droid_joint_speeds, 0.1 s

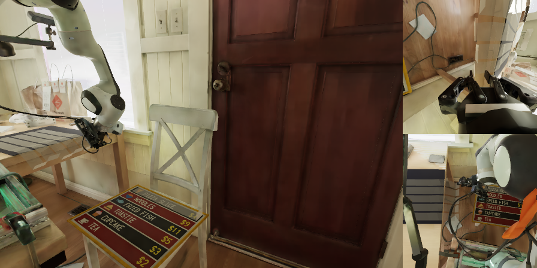R joints 19 44 3 -120 93 137 -74, 437 330 -11, -7 76 -65, -13 64 76, 40. Camera -20 -708 325, 77 57 -29, 59 -81 -1

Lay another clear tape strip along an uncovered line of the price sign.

[0.03, 0.08, 0.02, 0.07, 0.04, 0.02, -0.01, 0.55]
